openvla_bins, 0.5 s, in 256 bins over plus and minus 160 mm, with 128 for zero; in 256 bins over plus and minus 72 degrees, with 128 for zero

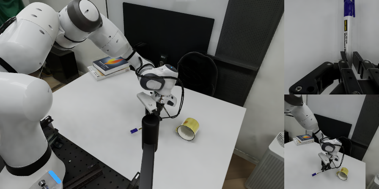R 37 159 1038, -29 82 49, -49 -57 66, 15. Camera 809, 0 -80 -60

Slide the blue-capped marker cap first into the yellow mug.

166 165 90 130 203 208 0
